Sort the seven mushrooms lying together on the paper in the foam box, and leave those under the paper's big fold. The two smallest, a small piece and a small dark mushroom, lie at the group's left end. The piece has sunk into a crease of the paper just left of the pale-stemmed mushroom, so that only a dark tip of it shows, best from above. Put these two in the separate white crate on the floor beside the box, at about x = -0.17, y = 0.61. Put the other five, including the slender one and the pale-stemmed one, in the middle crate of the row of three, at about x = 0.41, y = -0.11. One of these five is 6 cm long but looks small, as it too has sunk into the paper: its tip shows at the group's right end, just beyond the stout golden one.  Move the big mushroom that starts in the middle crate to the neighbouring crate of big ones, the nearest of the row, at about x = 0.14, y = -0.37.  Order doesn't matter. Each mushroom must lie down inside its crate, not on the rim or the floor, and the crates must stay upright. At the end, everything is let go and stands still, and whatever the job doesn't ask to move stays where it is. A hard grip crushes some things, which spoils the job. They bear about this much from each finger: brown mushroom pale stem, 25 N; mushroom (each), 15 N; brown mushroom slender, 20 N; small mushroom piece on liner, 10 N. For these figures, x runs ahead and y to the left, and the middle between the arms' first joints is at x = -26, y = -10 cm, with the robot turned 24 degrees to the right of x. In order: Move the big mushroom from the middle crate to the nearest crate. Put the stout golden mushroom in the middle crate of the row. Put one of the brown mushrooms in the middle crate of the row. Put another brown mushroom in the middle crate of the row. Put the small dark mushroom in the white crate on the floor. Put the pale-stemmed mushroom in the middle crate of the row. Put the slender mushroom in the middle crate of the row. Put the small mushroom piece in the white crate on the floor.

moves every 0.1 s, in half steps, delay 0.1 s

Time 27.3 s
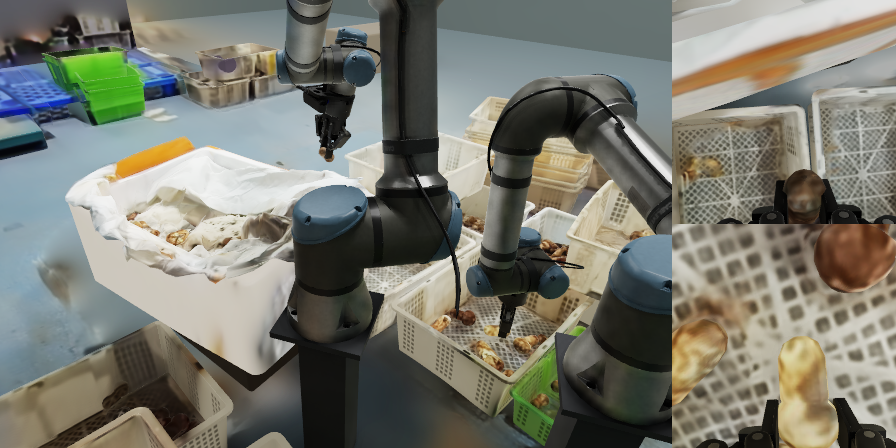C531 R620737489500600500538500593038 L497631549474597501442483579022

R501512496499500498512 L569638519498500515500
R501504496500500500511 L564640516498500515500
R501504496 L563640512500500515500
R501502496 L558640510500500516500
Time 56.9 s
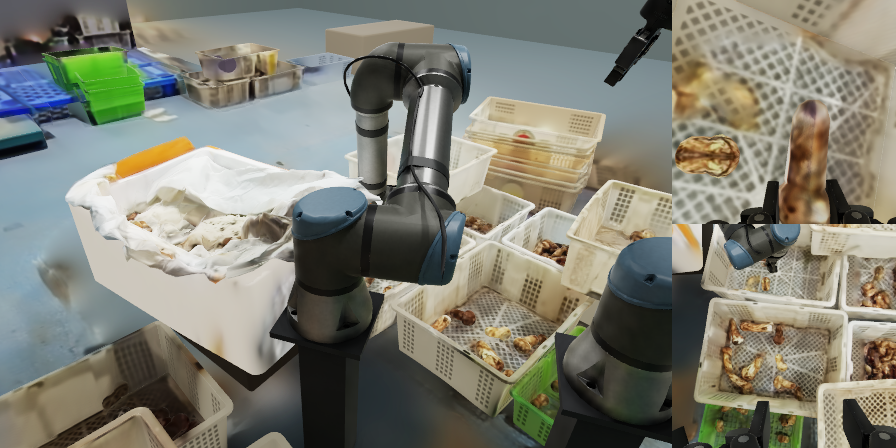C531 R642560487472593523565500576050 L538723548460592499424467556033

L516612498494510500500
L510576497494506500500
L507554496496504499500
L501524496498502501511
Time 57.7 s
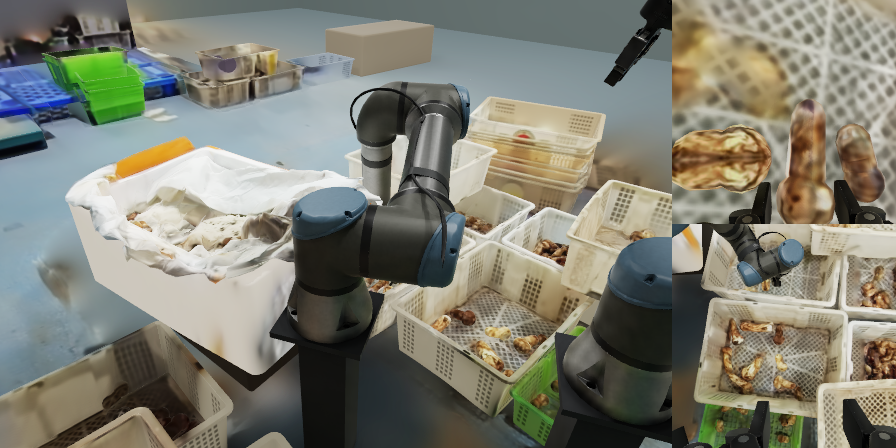C531 R642560487472593523565500576050 L540739548460592499427469561044

L497504495
L497504497
L497502497
hold
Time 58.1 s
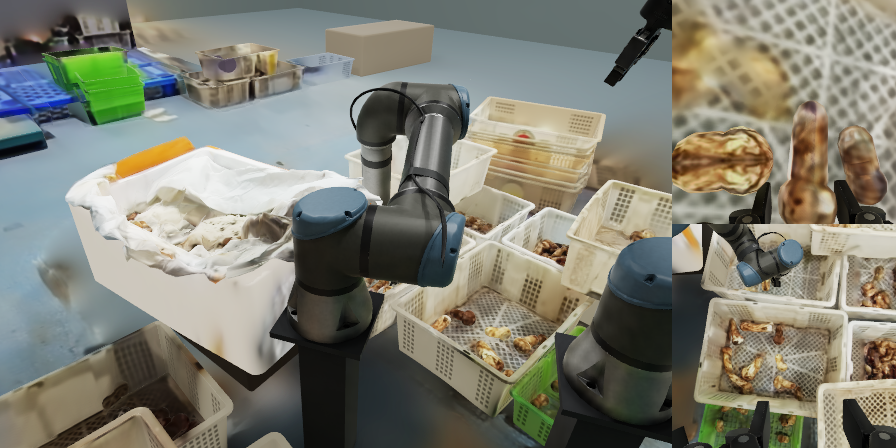C531 R642560487472593523565500576050 L540740548460592499427469561044

hold
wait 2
L498488501498502501500
L496478501
L488444501499506502500
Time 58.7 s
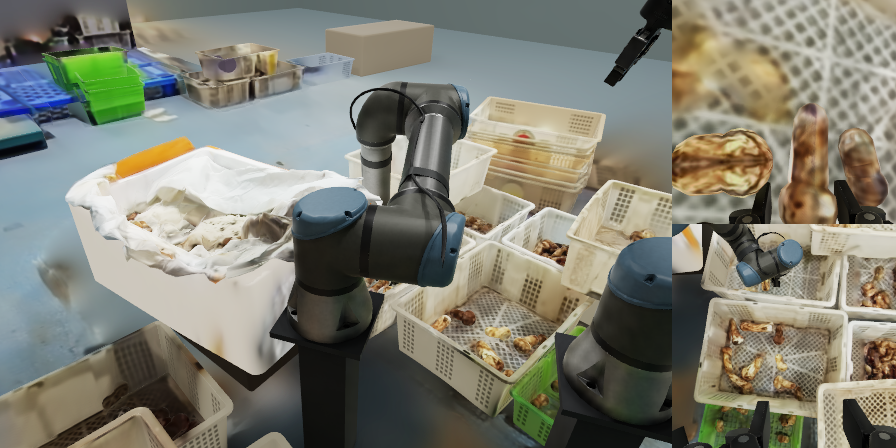C531 R642560487472593523565500576050 L540739547460592498427470562044

L482420503499510502500
L472388505497514503500
L467376509494514502500
L459362511492514500500
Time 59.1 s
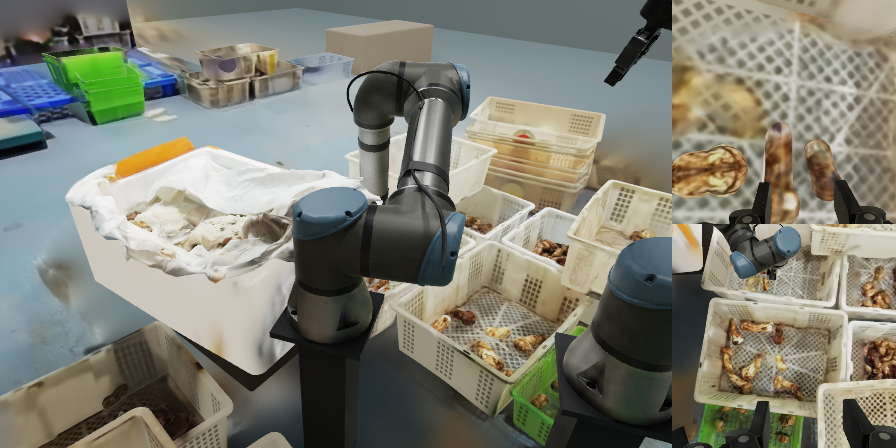C531 R642560487472593523565500576050 L536724547459591499432470567044

L456360512489516499500
L449360511488516495500
L445360512488516493500
L441362511488516493500
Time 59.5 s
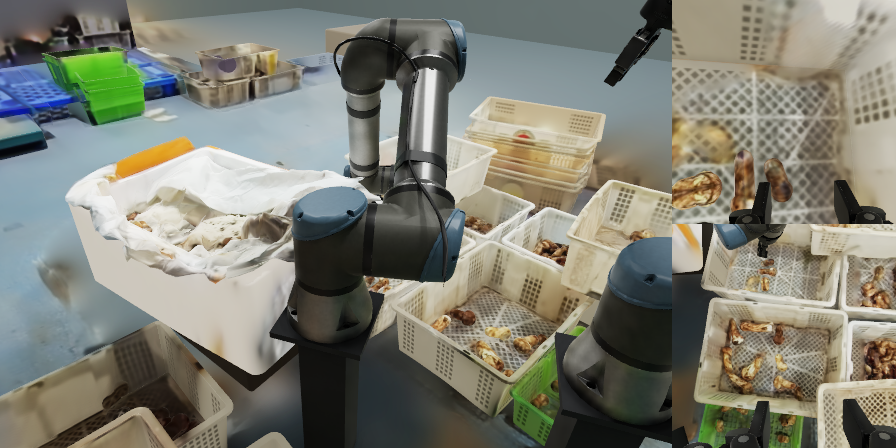C531 R642560487472593523565500576050 L527699549460591497439476575044

L441364511490516492500
L436368508491516490500
L433368505491516488500
L428368502493518487500
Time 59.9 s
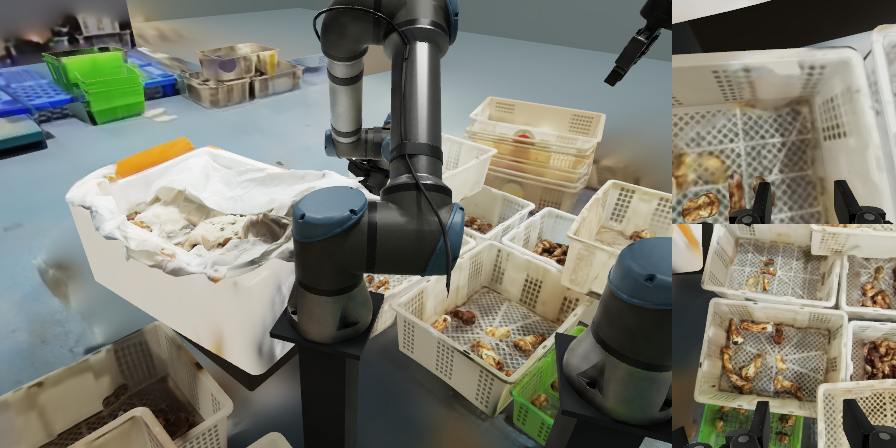C531 R642560487472593523565500576050 L516675551464593494446485583044

L428366502493518489500
L424368501495518489500
L421370500495518489500
L417372497495518489510
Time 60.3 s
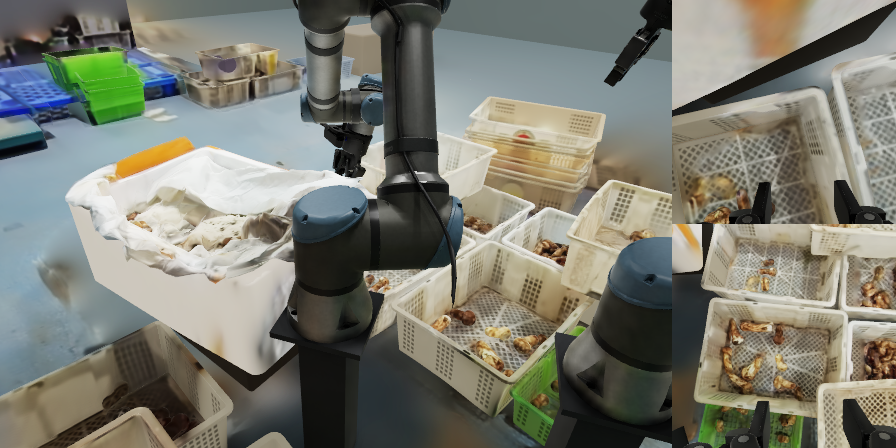C531 R642560487472593523565500576050 L502651551470595493455492589044

L416374493496520491510
L411378490497522490509
L408382487498522492500
L401398476498522492500
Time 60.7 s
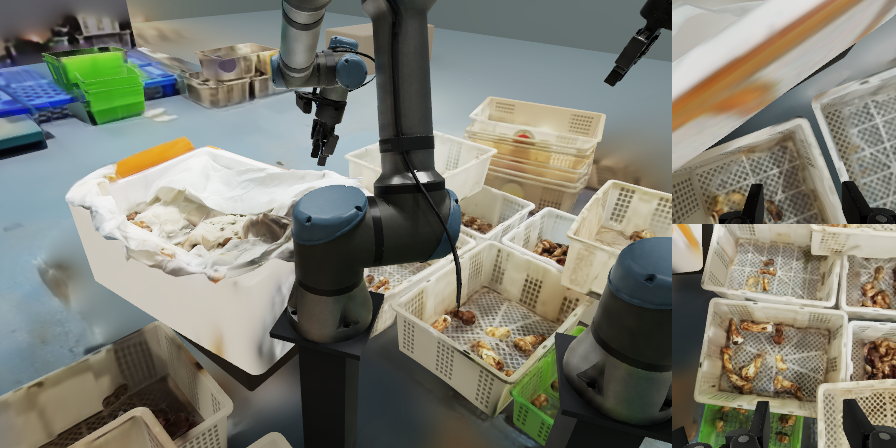C531 R642560487472593523565500576050 L486629549476597494467498594054

L399412471500524494500
L389436457503526495500
L385450449503528497500
L375470440504528499500
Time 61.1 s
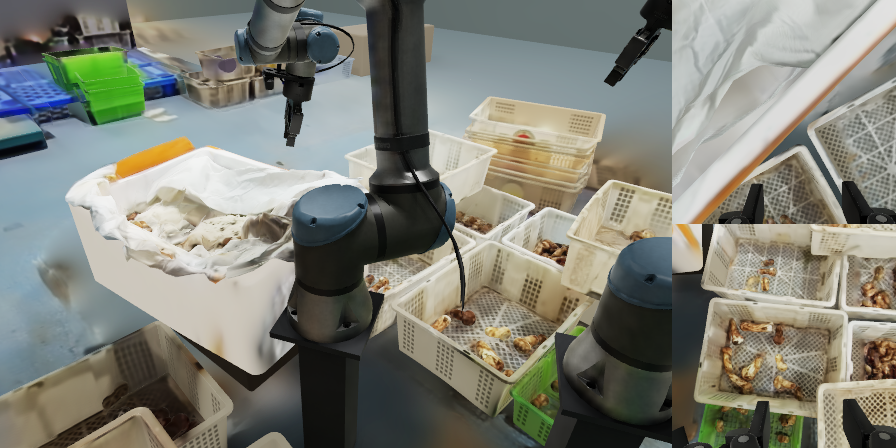C531 R642560487472593523565500576050 L464613542479598498484498599054

L372478436504530499500
L368490431506530500500
L370494429506530500500
L370502429507530502500
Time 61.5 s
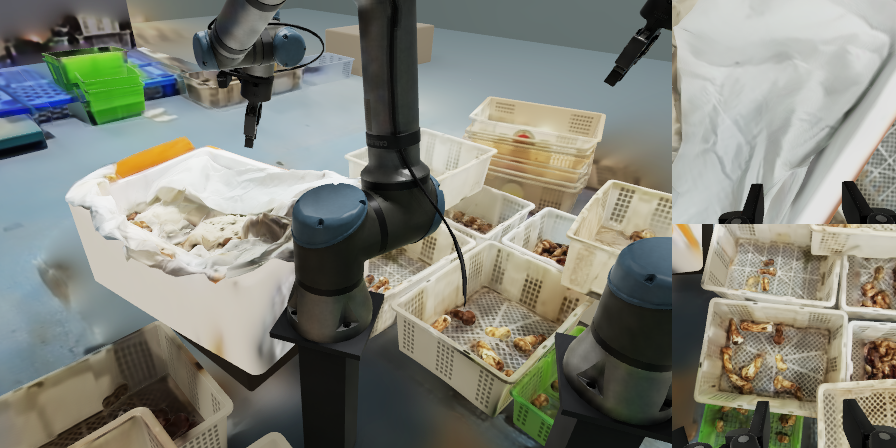C531 R642560487472593523565500576050 L439611529479598505503495600054

L370504429505530505500
L370508429508528506500
L370510429508528508500
L370516431508528508500
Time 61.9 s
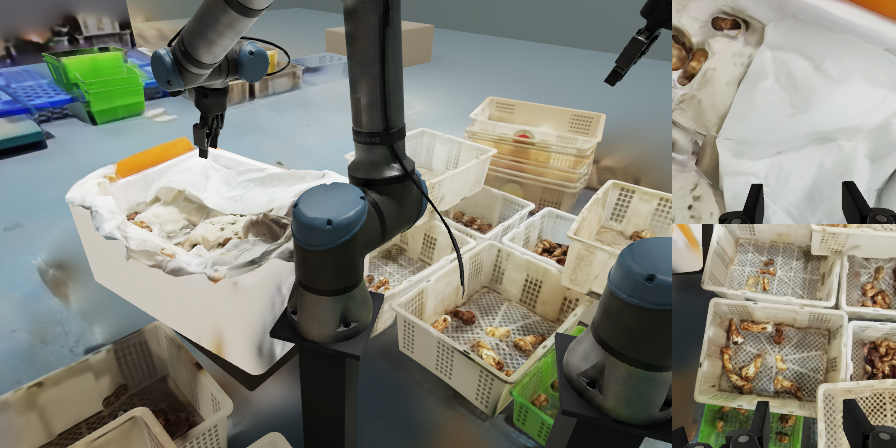C531 R642560487472593523565500576050 L415613516478597514522491597054

L371520433507530511500
L372532436507528511500
L373538440507528513500
L383558456507524511500
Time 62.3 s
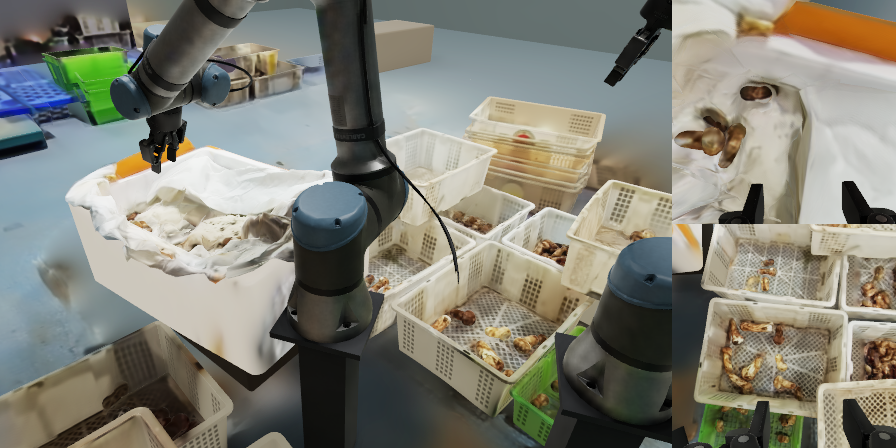C531 R642560487472593523565500576050 L394616506474594521538490592054

L392572468505520511500
L423582491502512508500
L445580504501508504500
L473560513
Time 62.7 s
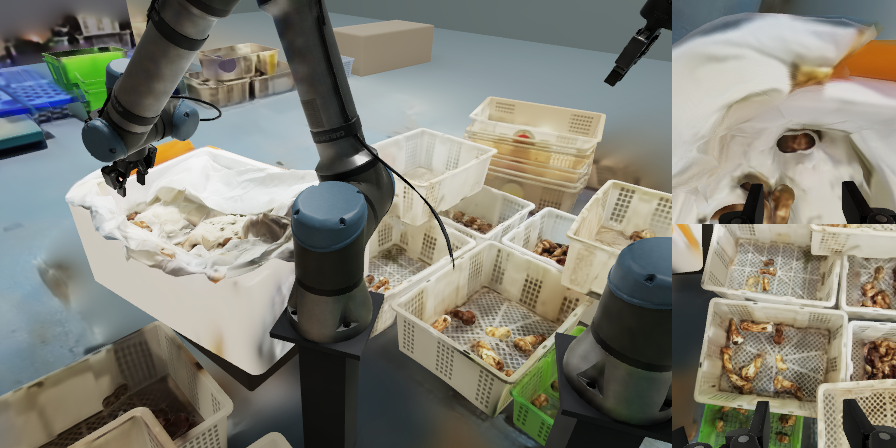C531 R642560487472593523565500576050 L376629501471592527549490587054

L483540513
L494516508
L499508504
hold
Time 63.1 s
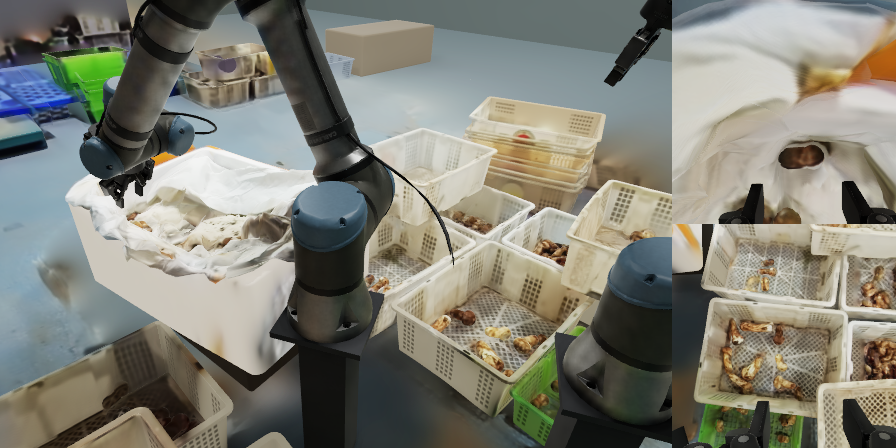C531 R642560487472593523565500576050 L373636502472592527550490586054

hold
L499510504
L496518507
L491538513
L486552516501502502500
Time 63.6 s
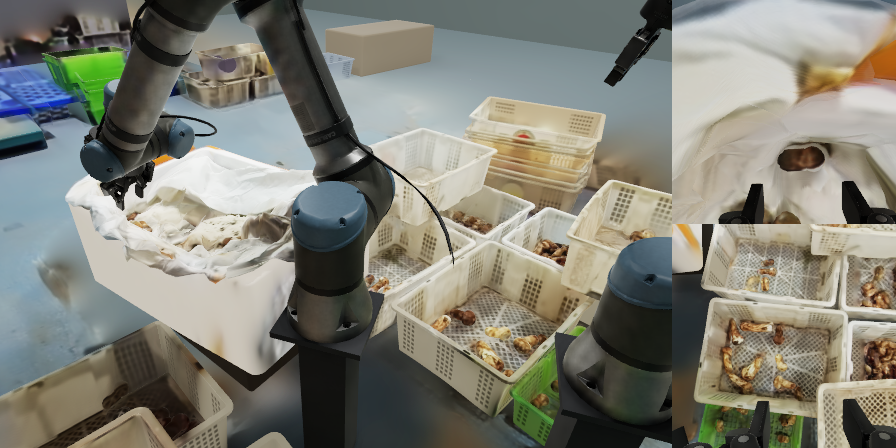C531 R642560487472593523565500576050 L372639503472592528550490586054

L484560519
L482556519
L486544516
L489536513
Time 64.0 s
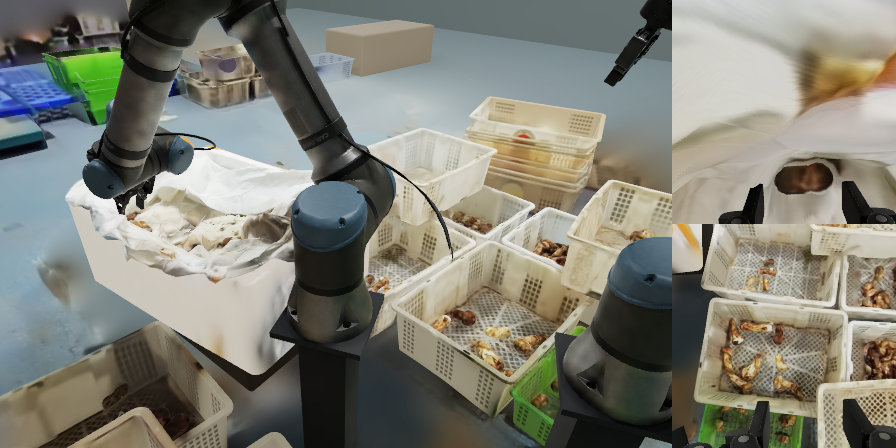C531 R642560487472593523565500576050 L369649506471592528551490586054

L494526508
L494520508
L497510505500500500490
L499504502500500500490
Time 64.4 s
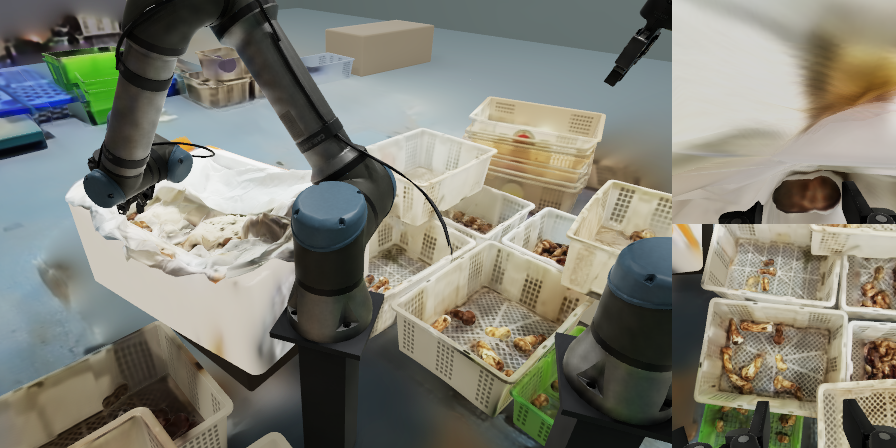C531 R642560487472593523565500576050 L368653508471592528551490586054

L500500500500500500491
hold
hold
hold
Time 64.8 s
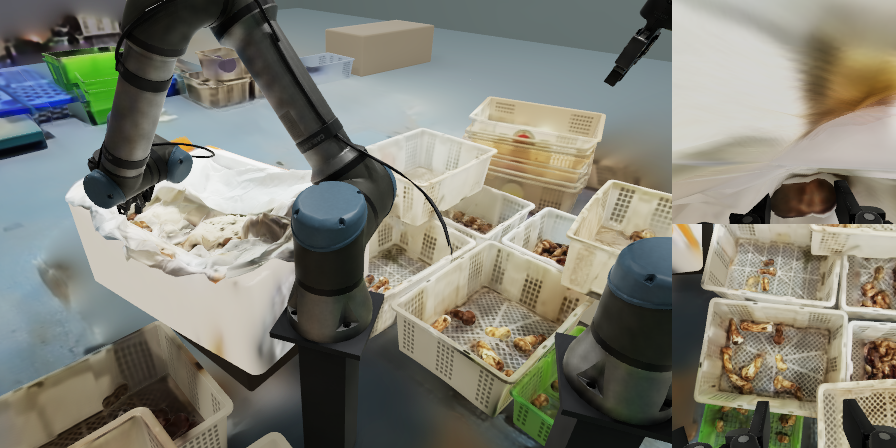C531 R642560487472593523565500576050 L368653508471592528551490586044

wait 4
L502494499
L502486499
L507474494
L508464492
L514446484
L520432480
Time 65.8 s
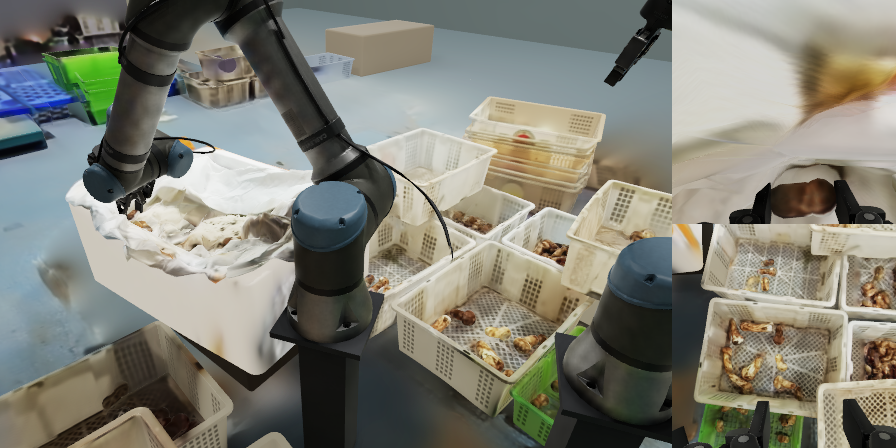C531 R642560487472593523565500576050 L369649506472592528551490586044

L521426478
L522430480
L515448486
L510464491
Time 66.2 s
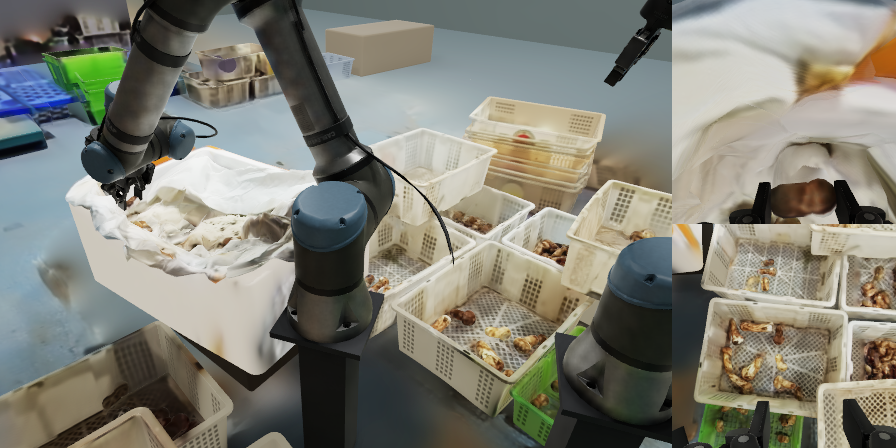C531 R642560487472593523565500576050 L373637503472592528551490586044

L503484497
L502492499
hold
hold
